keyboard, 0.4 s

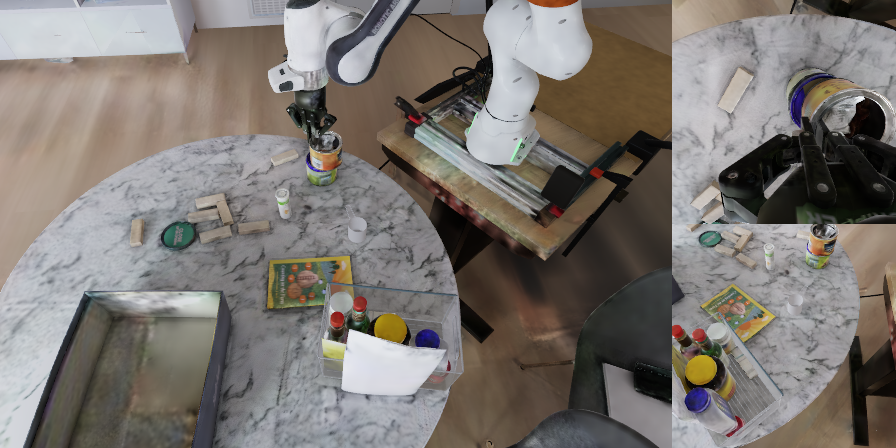R -59 712 813, 0 100 -1, 88 -1 -47, 10. Camera 842, 0 80 60, 100 0 0

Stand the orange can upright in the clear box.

> d10 r25 s18 x9
